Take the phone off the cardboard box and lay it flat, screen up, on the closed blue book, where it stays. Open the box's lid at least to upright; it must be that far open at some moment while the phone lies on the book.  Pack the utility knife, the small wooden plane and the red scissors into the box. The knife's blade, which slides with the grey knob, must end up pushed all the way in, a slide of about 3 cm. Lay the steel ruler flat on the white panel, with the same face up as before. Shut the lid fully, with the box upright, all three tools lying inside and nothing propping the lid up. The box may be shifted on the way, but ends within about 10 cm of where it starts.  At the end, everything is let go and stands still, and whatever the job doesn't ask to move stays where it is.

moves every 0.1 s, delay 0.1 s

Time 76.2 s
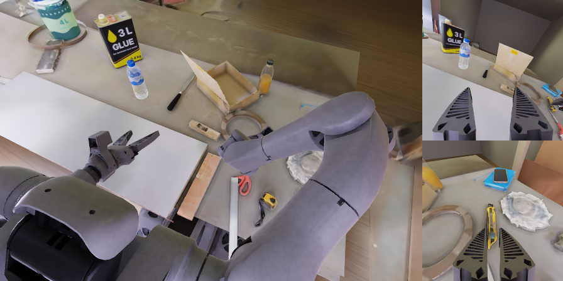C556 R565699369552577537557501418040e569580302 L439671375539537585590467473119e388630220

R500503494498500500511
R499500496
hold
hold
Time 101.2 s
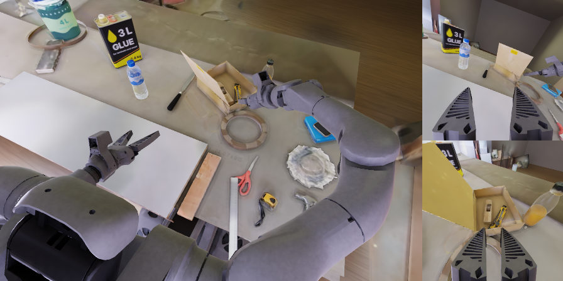C556 R540682429471572563591501541043e576597295 L439670375539536585590467473119e376628224

R512493480498503499500 L494500503501500502500
R509494471497504499500 L485500508501499503500
R510494465497504499500 L483499509501499503500
R508494478498503499500e510499481 L491500505e487499507
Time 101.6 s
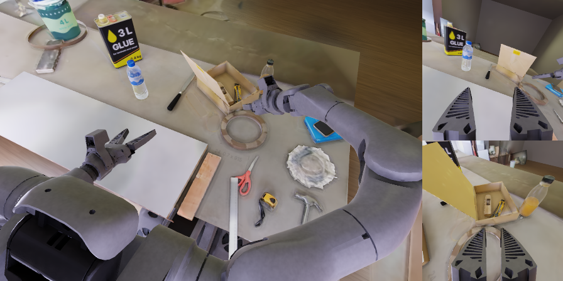C556 R544681418474575561593502537043e581594287 L435670377537537585592470473119e372627226

R506494477498503500500e508501482 L491500505501500502500e486498508
R506500467496504500500 L485500508501500504500
R506499462495505499500 L483499510501499504500
R505496477497504499500 L492500506
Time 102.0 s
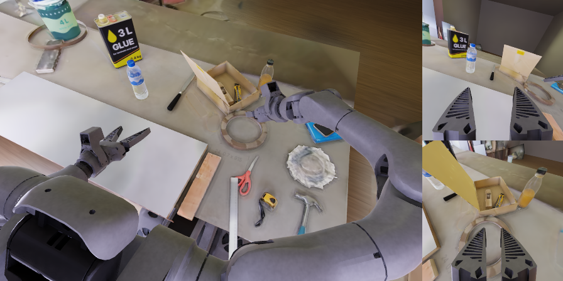C556 R546680407477578559594503533043e585593279 L429670380535537586593475473119e369627227

R502497477497503500500 L491500506501500502500
R500498469496504499500 L486501508501500503500
R500498464496505499500e506504477 L485500509501500503500e485497509
R500498477498503500500e504505484 L492500506e486496508
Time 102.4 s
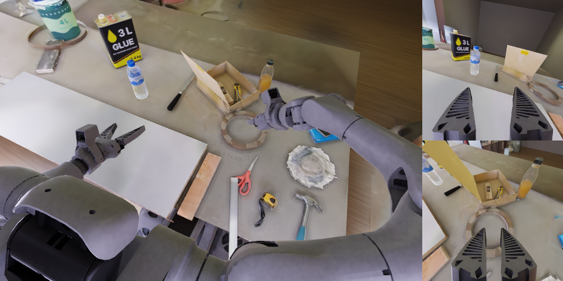C556 R546679395482581556596503528043e587591272 L423670383532537587594480474119e368628228

R497505474496504500500 L490499507501499503500
R493505467495505499500 L484498510502499504500
R491502465496504499500 L483499510502499504500
R495500478497503500500 L491499507
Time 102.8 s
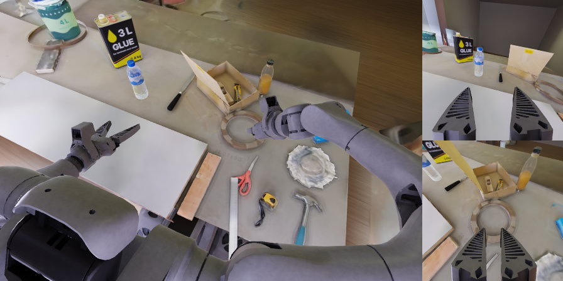C556 R544681384485584552598504522043e588592266 L417671386530538588595485474119e365627230

R495501478497503499500 L491497507501500502500
R492503471496505499500 L487498509501500503500e486496509
R488503466495505499500e501507487 L485500510501500503500e485496510
R493500479498503499500e501506491 L490498508
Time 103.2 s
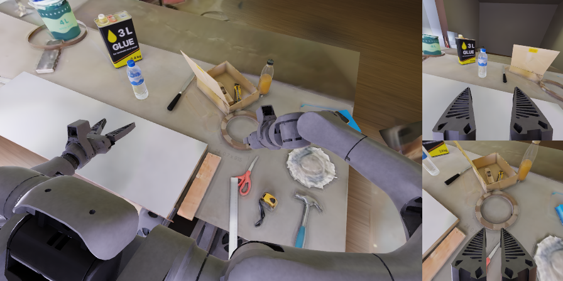C556 R541681373489587548599503516043e588593262 L412671388528538588596489475119e363627232

R491507474496503500500 L491496508502499502500
R490506469495505500500 L487496510502499504500
R488502469496505499500 L482496512503499504500
R492500481498503500500 L489498508502500502500
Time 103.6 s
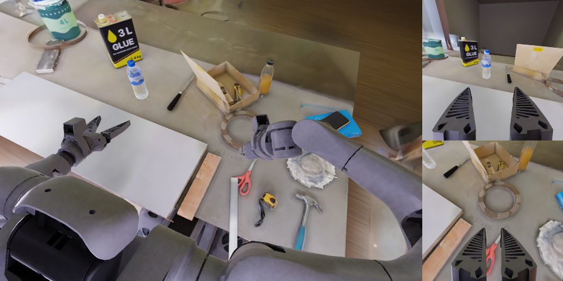C556 R537684361493590543599503511043e589594258 L406671391525538589597494475119e361627233

R492501480498503500500 L490497509502500503500
R491503471497505499500 L486496511502500504500
R487503467496505499500 L483496512502499504500e488496510
R492500480497504500500 L491497509
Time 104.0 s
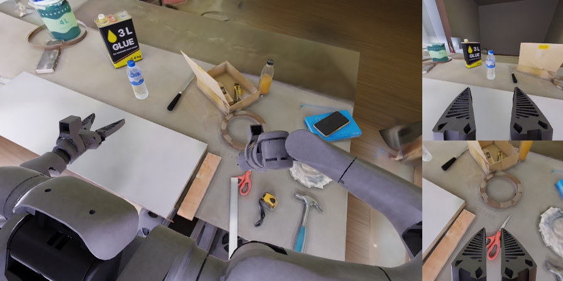C556 R533685350496592538600502505043e589595255 L400671394523537590597499476119e360627235

R492501480497504500500 L497496505
R490503472497505499500 L500496504
R487503467496505500500e500494493 L500496503
R491502479497503500500e500490496 L500496503
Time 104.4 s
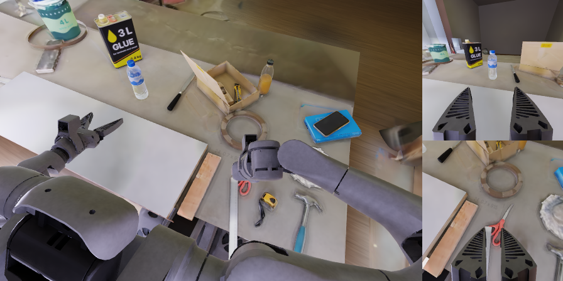C556 R529688338499594533600502500043e589595253 L399671395522537590597501476119e358626236

R495497487499503499500 L501496503
R492504477497504499500 L500497502
R492503479498504499500e500475504 L500498501
R495498488500503498500
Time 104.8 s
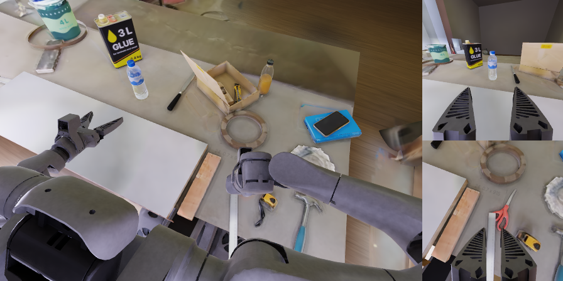C556 R526691327500596527600501495043e589591252 L399670395522537590597501476119e357626236

R498495498
R500503500
R500510500e499486508 Le495496502
R499512497e499482511 Le495495502
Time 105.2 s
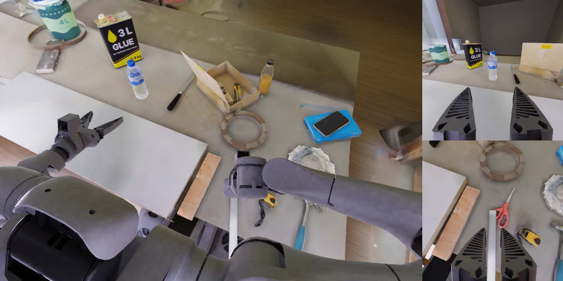C556 R524692325502596527600500493043e589586254 L399670395522536591597501476119e357626237

R503505504
R502504503
R501505501e498486509
R500506499e497482512
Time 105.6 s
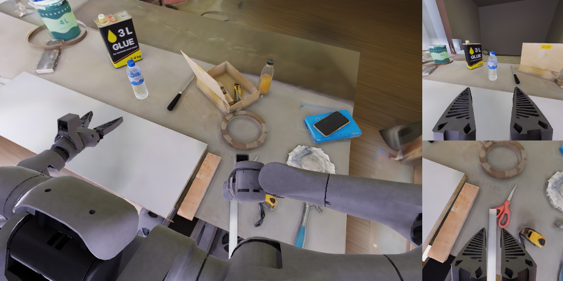C556 R524695325502596527600500493043e588582257 L399670395522537591597501476119e356625237

R503502504
R502504503
R501504501e498489509
R500502499e498489507
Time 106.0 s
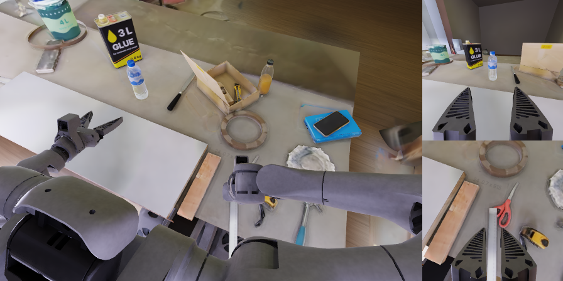C556 R524697325502596527600500493043e588578260 L399670395522537591597501476119e356625237

R502498503
hold
hold
hold
hold
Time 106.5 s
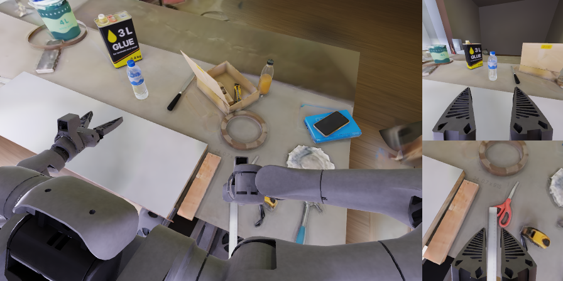C556 R524698325502596528600500493043e587576262 L399670395522537591597501476119e356625237

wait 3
R500504499499501500500
R499508498
R499511497499502500500
R499512498e498498512
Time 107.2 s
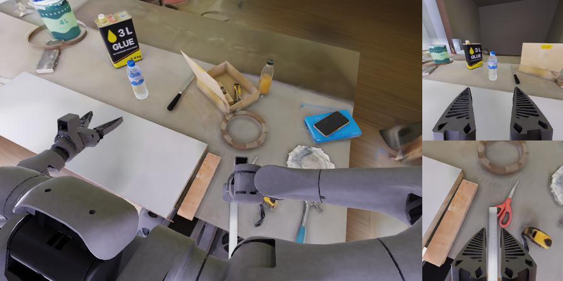C556 R524699325502596527600500491043e587576263 L399670395522537591597501476119e356625237

R499511499e497494513
R500509499
R500508499
R500507498
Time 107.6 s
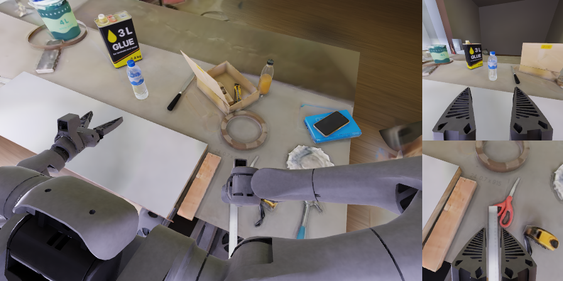C556 R524702325503596527600500490043e586575267 L399670395522537591597501476119e356625237

R500506498
R500505498e497493507
R499504498e497491508
R501501501
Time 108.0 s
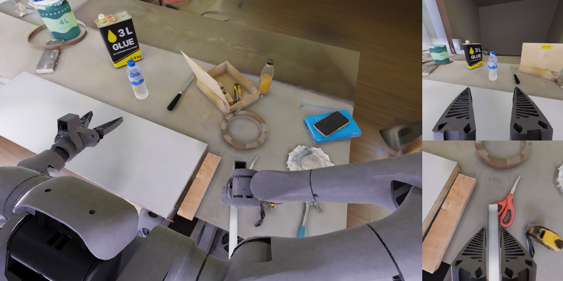C556 R524705324503596527600500490043e586575269 L399670395522537591597501476119e356625237

hold
hold
R500501499500500500494
R500501499500500500494
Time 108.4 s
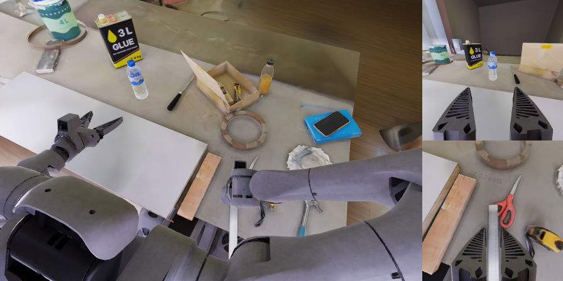C556 R524705325503596527600500490041e585574270 L399670395522537591597501476119e356625237

R500500500500500500488e499496502
R500500500500500500488e499496502
R500500500500500500488
R500500499500500500488
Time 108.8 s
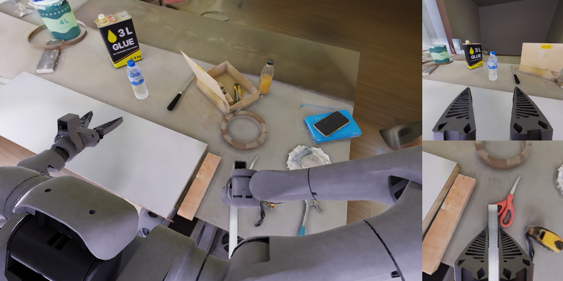C556 R524705325503596527600500490027e585574271 L399670395522537591597501476119e356625237

R500500499500500500494
R499500500500500501494
R499496500500500500494
R501491500500500500504
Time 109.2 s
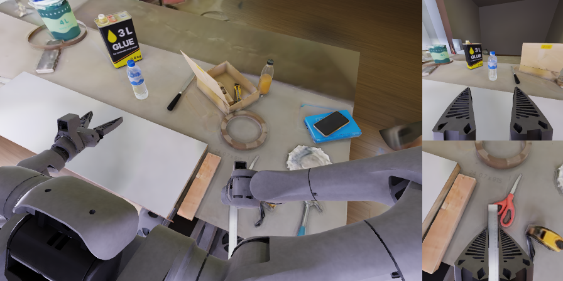C556 R524705324502596527600500490026e585573270 L399670395522537591597501476119e356625237

R500484500
R500480500
R499477501e496480491
R499475502e496479491
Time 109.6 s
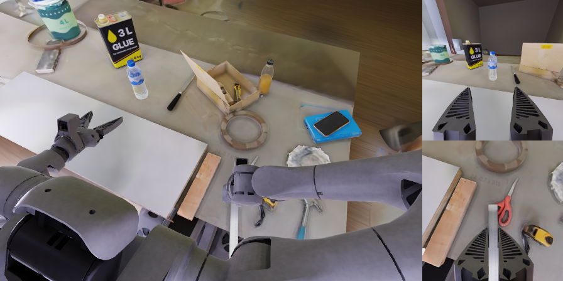C556 R524699324502596526599500490026e585569267 L399670395522537591597501476119e356625237

R501485502
R500495502
hold
hold
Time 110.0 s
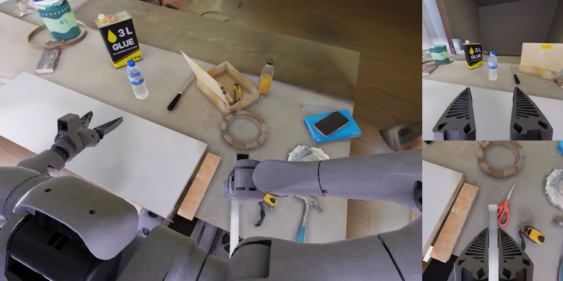C556 R524694325502596527600500490026e583564266 L399670395522537591597501476119e356625237

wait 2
R490493509
R481487519
R481489521
R479496520499498499500e480486540
R476501519499497499500e477487543
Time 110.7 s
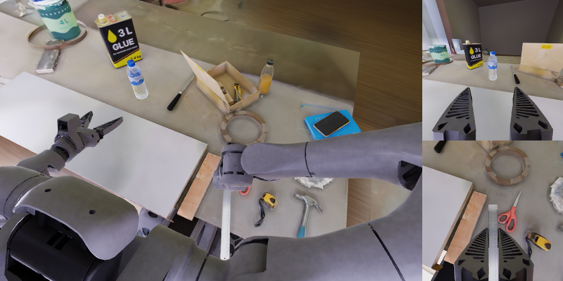C556 R516688332501596527600501491026e580563275 L399670395522537591597501476119e356625237

R474503520500497499500
R473504519499497499500
R472505519499497499500
R473506519499496499500
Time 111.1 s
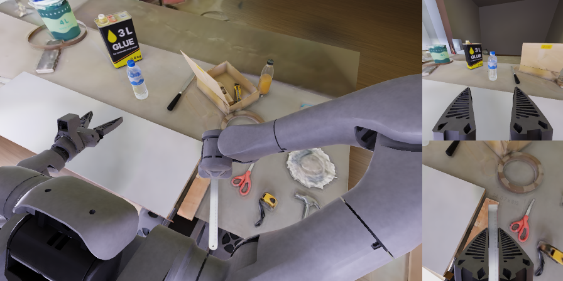C556 R504688341501596527600501495026e571560291 L399670395522537591597501476119e356625237

R473506518499497500500
R473505518499497500500
R473505518499496499500
R473505518499496499500
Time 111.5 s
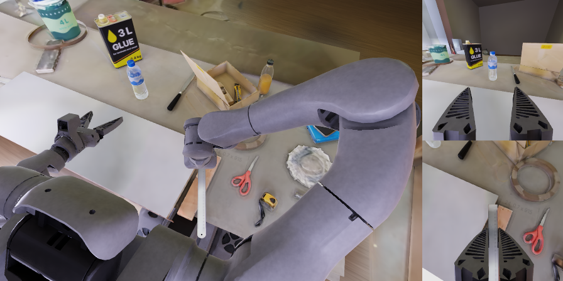C556 R492689350499596527600501500026e562563302 L399670395522537591597501476119e356625237

R472505518499497499500
R472504518499497499500
R472504518499496499500e479518520
R472505518499496499500e479520519
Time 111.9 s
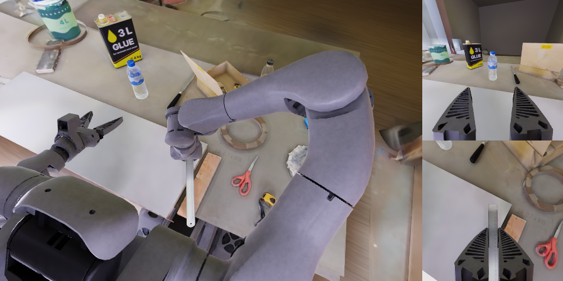C556 R480689358498597526600500505026e553566311 L399670395522537591597501476119e356625237

R472506518498497500500
R471505518499497500500
R471504519499496499500
R471504518499496499500
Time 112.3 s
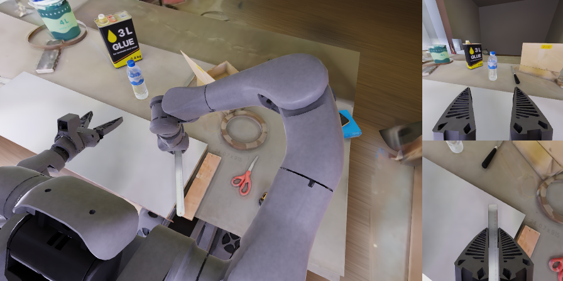C556 R468690367497597525600501510026e543572318 L399670395522537591597501476119e356625237

R471504519499497500500
R470505518499497500500e473522511
R470505518499496499500e473524510
R483505509
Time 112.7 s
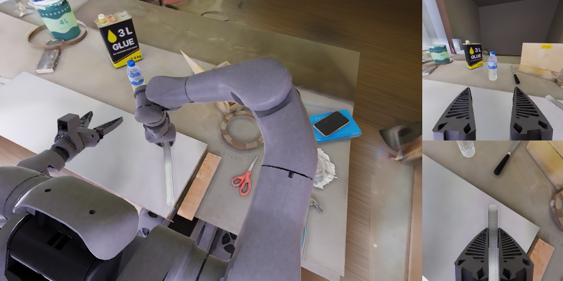C556 R456690376496597524599501514026e533578322 L399670395522537591597501476119e356625237

R486506508
R484506511500498500500
R483506510
R485506508500498500500
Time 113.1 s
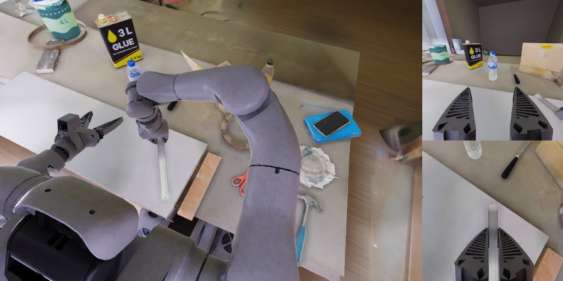C556 R449692380496597524599500517026e525584324 L399670395522537591597501476119e356625237

R489504506e489518502
R494507502e495518501
R499512499
R501510500
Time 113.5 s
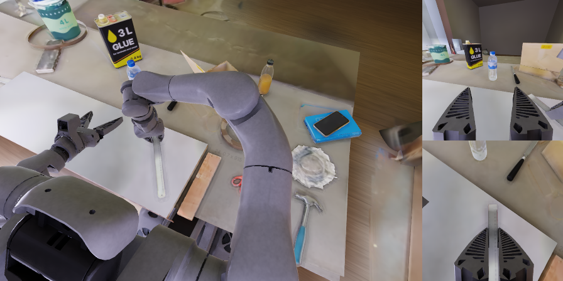C556 R445694382495597524598501518026e521589325 L399670395522537591597501476119e356625237

R502509500
R501508500
R500506501
R500505501
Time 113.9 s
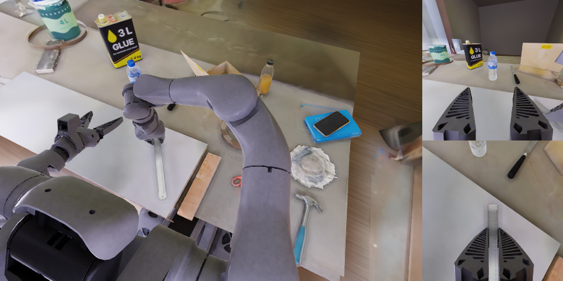C556 R445696382495597523598500518026e521590325 L399670395522537591597501476119e356625237

R501506501
R501506501
R501505501e500508500
R501503501500500500518e500507500
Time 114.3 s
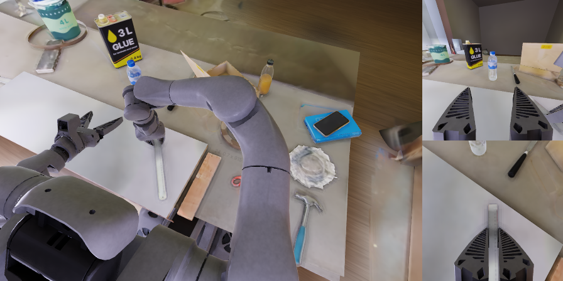C556 R445698382495597524598500519026e521591325 L399670395522537591597501476119e356625237

R501502501499500500518
R502501501500500500511
hold
hold
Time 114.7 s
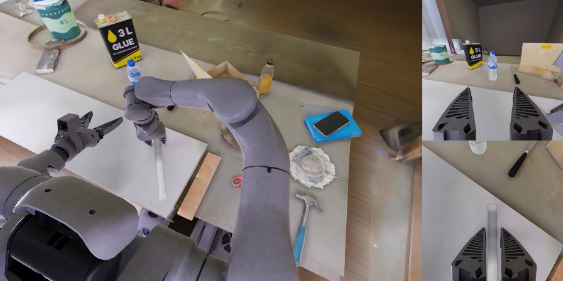C556 R445698382495597523598501519042e521593325 L399670395522537591597501476119e356625237

hold
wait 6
R506487499500502499500
R511474497500503499500
R524479496502506500500
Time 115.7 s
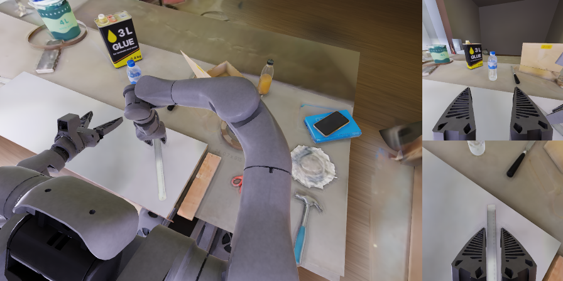C556 R447695381496597523599500517043e523591325 L399670395522537591597501476119e356625237

R535491494502509500500
R540497492502510499500
R527498495501506499500
R527498495501506499500
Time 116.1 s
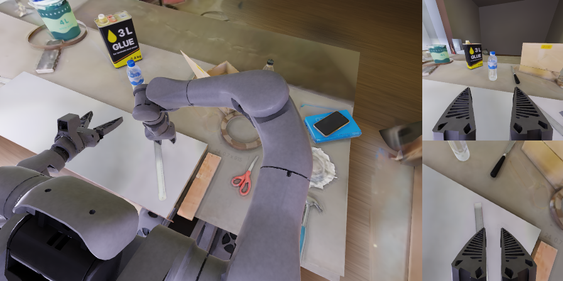C556 R458692378498597526600500507043e534586323 L399670395522537591597501476119e356625237

R534498493501509499500e522481491
R538498491501510499500e525479489
R525495497502506500500
R525496495502506500500
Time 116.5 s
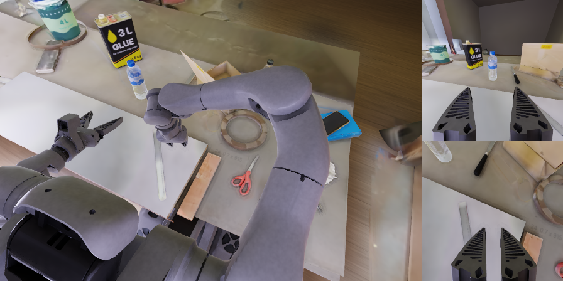C556 R470691375502596527600499496043e542581320 L399670395522537591597501476119e356625237

R533497493502508500500
R538497492502510499500
R527497495501507499500
R526498495501506500500
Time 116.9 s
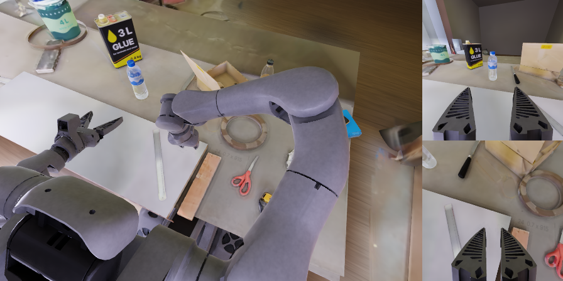C556 R482691373505596529599500485043e551578316 L399670395522537591597501476119e356625237

R534498492501508499500e518487486
R537497492502510499500e519486484
R524496496502507500500
R524497494502506500500
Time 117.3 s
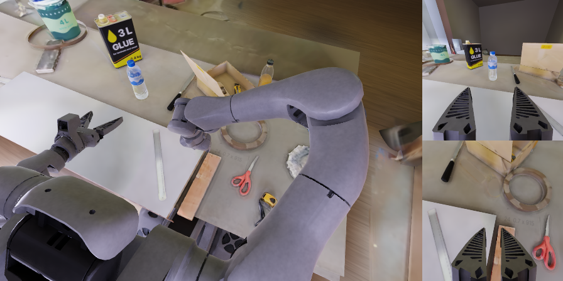C556 R494690370509595530597499474043e558575311 L399670395522537591597501476119e356625237

R531498491503507499500
R536498490503509499500
R525497494502506499500
R525497493504505498500
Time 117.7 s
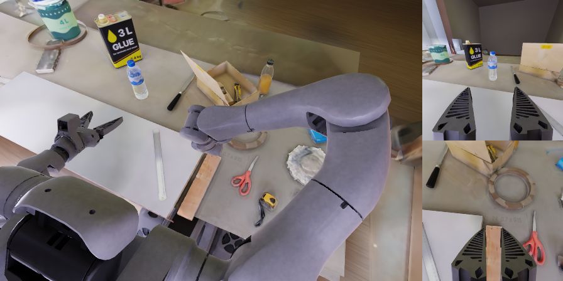C556 R505690366512594532594500465043e564573305 L399670395522537591597501476119e356625237

R532499489505507497500
R535499486505508498500
R523498492504505498500e505486490
R523498491505504497500e500484494
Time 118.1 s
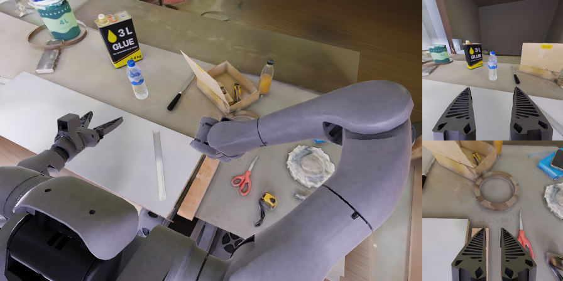C556 R517691362518591536590499456043e569572300 L399670395522537591597501476119e356625237

R529499488508505496500
R531499485508506496500
R520499490505504497500
R521500490506503497500e490486505
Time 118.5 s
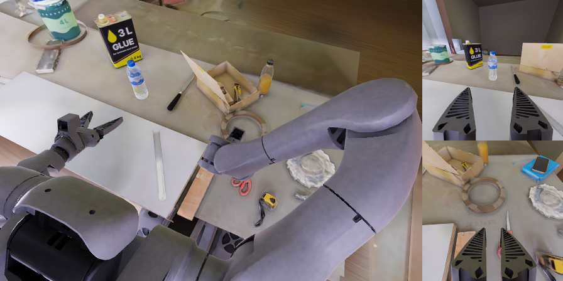C556 R528691357525587543587500450043e570568298 L399670395522537591597501476119e356625237

R527502487507504496500e485486510
R525499488507504495500
R519500491506502496500
R510503492502501498500
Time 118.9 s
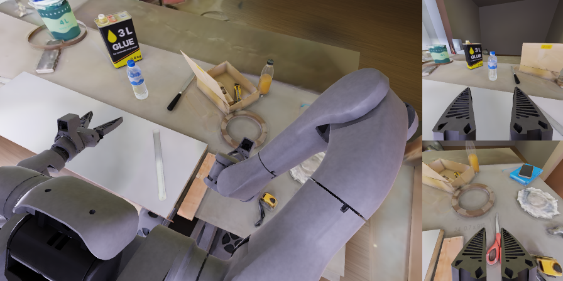C556 R538691352532581549584500445043e566566301 L399670395522537591597501476119e356625237

R503508496
R502512497e491506511
R503512498501500500500e490507512
R503509499
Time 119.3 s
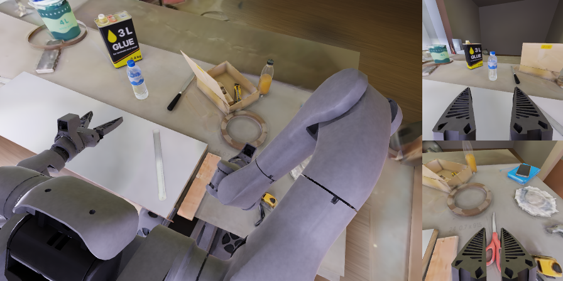C556 R540694351533580550583501444043e564567303 L399670395522537591597501476119e356625237

R502508498
R502507499
R502507499500500499500
R502506499
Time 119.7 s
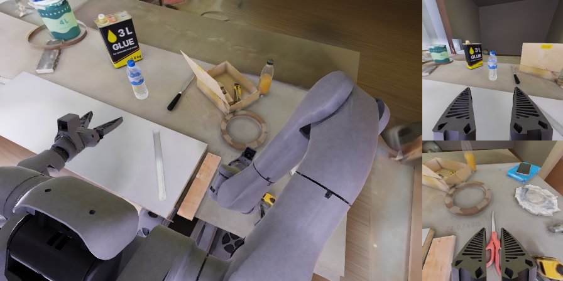C556 R540697351533579551583501444043e562570306 L399670395522537591597501476119e356625237

R502507498
R503505499
R502503499
hold
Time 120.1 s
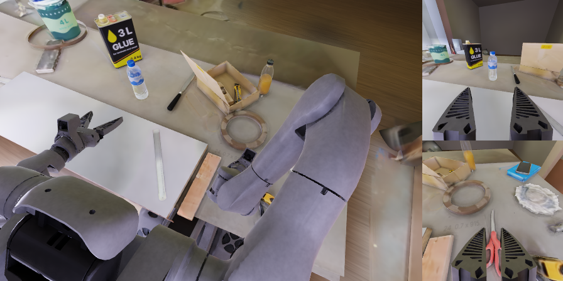C556 R541699350534579551583501444043e562572307 L399670395522537591597501476119e356625237

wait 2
R501503501
R501505501
R501507500500501500500
R501508500
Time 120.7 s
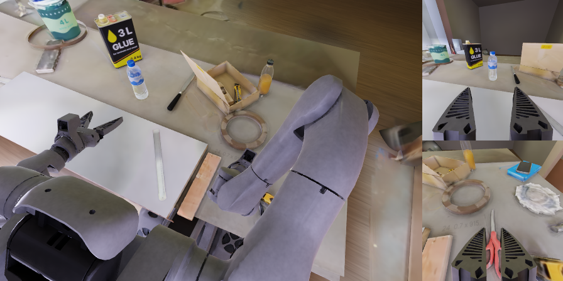C556 R541700351534579551583500444043e561573308 L399670395522537591597501476119e356625237

R500507500
R500506500
R500504500
R500503499
